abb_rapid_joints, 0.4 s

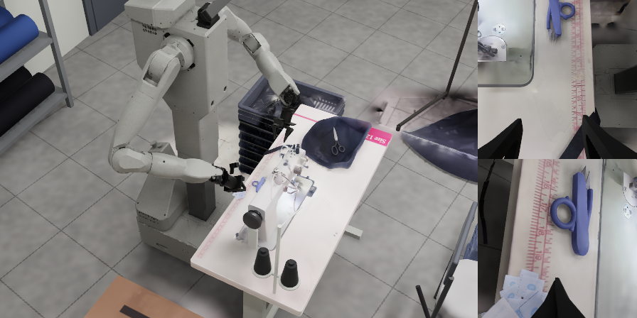R joints 13 -51 36 107 31 -4 24, 363 -168 34, 43 52 -74, 83 10 55, 0. L joints 6 46 -35 -110 -7 28 62, 408 117 146, 1 -57 -82, -100 0 -1, 50. Torso joints -170. Base. Camera 1236 -1839 2166, -33 61 -72, 88 48 0
T_ROB_R: MoveAbsJ [12.9,-50.6,35.6,106.6,30.5,-4.4,23.9], vmax, fine, tool0;
T_ROB_R: g_MoveTo 0.0;
T_ROB_L: MoveAbsJ [5.5,46.1,-34.7,-110.1,-7.2,27.7,61.6], vmax, fine, tool0;
T_ROB_L: g_MoveTo 50.1;
Set_torso [-170.0];
Set_base [0.0,0.0,0.0];

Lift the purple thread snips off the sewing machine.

T_ROB_R: MoveAbsJ [7.0,-48.5,34.0,101.1,16.2,2.4,36.7], vmax, fine, tool0;
T_ROB_L: g_MoveTo 50.8;
Set_base [-0.2,-0.1,0.0];
